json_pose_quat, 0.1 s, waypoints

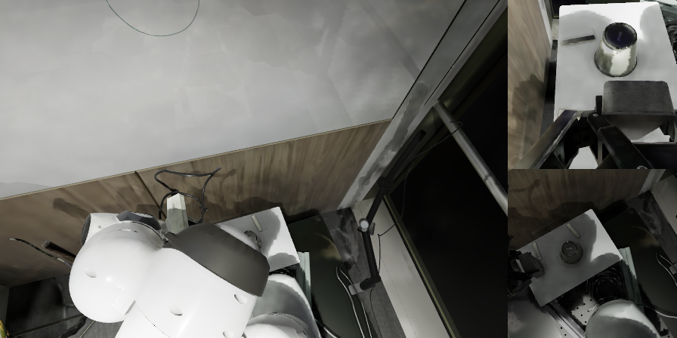R 310 119 139, -5 -70 -71, -100 2 6, 51. Camera 15 69 1047, 48 -13 -87, -27 -96 0
{"arm": {"position": [0.310, 0.119, 0.139], "rotation": [0.288, 0.657, -0.653, 0.246], "gripper": 0.051}}

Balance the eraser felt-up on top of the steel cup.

{"arm": {"position": [0.309, 0.119, 0.150], "rotation": [0.289, 0.655, -0.653, 0.245], "gripper": 0.011}}
